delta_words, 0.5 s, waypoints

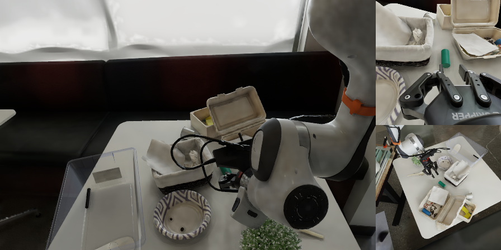R 97 512 500, -16 59 79, 96 -8 25, 41. Camera 581, -4 56 83, 100 8 0

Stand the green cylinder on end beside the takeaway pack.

R left 7 down 17 away 11 tipaway 1 cw 1 tipleft 1 open 1
